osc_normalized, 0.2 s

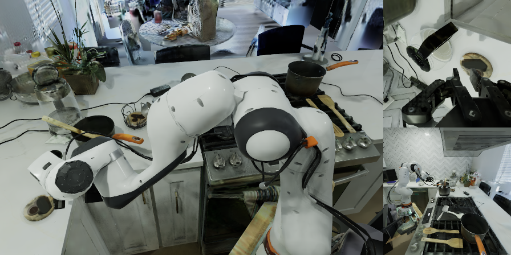R 627 368 124, 71 0 -70, -59 56 -59, 26. Camera 0 452 769, 49 -58 -65, -77 -64 0

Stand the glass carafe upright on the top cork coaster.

[0.017, -0.094, 0.067, 0.199, 0.148, -0.225, 0.41]
